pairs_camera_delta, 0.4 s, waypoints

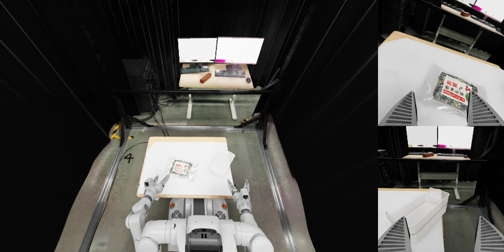R 348 394 1144, 6 -47 88, 100 0 -7, 119. L -200 387 1219, 25 -30 92, 92 -23 -32, 92. Camera 1322, -3 -64 -77

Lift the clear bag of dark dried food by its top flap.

L: position x=-16 y=-8 z=+50 rotation rx=-7.7 ry=+8.6 rz=+6.8 grip=-25
